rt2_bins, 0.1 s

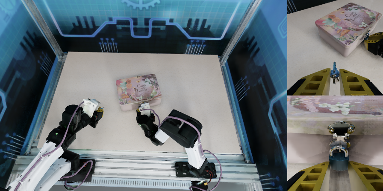R 322 -27 29, 89 24 -38, 27 -96 2, 24. L 249 184 161, 73 -46 -51, -53 -85 1, 12. Camera -121 -44 965, 50 1 -87, 3 -100 0

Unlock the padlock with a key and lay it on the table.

0 126 127 128 124 141 127 220 128 128 128 128 128 128 255
